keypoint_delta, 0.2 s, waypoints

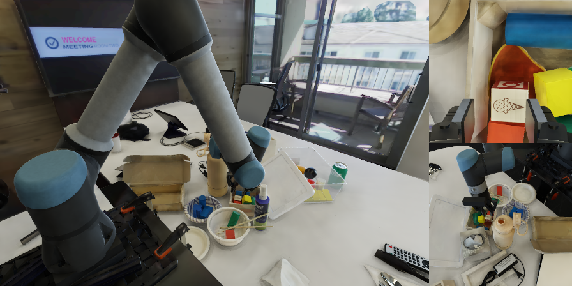R 89 554 678, -18 96 22, 98 20 -8, 34. Camera 645, -1 44 90, 100 2 0

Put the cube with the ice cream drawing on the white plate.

R503505498494497502503500502
